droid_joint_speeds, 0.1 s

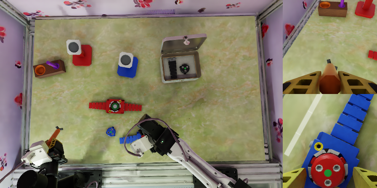R joints 50 105 66 -43 -20 -69, 180 0 42, -19 32 -93, 86 52 1, 54. L joints 18 20 28 -42 1 1, 198 366 169, 78 24 -58, 30 -96 0, 18. Camera 307 20 862, 9 0 -100, -2 -100 0

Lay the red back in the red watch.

[-0.01, 0.08, 0.00, 0.02, -0.01, 0.00, 0.42, 0.00, 0.00, 0.00, 0.00, 0.00, 0.00, 0.97]
